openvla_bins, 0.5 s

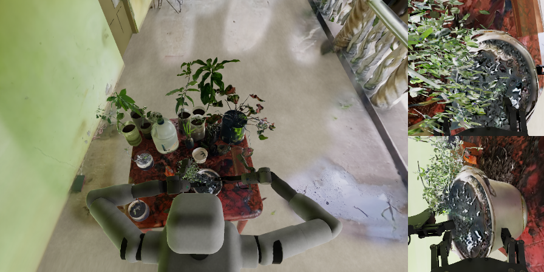R 87 252 1145, -86 20 46, 50 37 78, 72. L -34 276 1140, 42 21 88, 90 -19 -38, 72. Camera 1263, 0 -57 -82

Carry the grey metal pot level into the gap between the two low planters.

72 122 131 127 137 139 255 73 118 134 128 136 140 255
